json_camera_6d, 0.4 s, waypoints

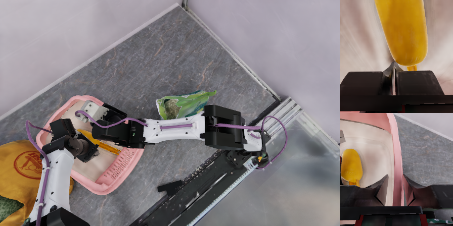R -238 5 720, -64 -45 62, 57 -82 -1, 39. L -311 165 769, -10 17 98, 63 -75 19, 0. Camera 801, 0 -27 -96
{"right": {"position": [-0.238, 0.005, 0.720], "rotation": [-0.514, -0.353, -0.782, 0.575, -0.818, -0.008], "gripper": 0.039}, "left": {"position": [-0.311, 0.165, 0.769], "rotation": [-0.769, -0.639, 0.030, 0.631, -0.751, 0.194], "gripper": 0.000}}

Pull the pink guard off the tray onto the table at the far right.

{"right": {"position": [-0.239, 0.003, 0.718], "rotation": [-0.497, -0.348, -0.795, 0.566, -0.825, 0.008], "gripper": 0.029}, "left": {"position": [-0.310, 0.172, 0.776], "rotation": [-0.770, -0.636, 0.037, 0.630, -0.750, 0.202], "gripper": 0.000}}
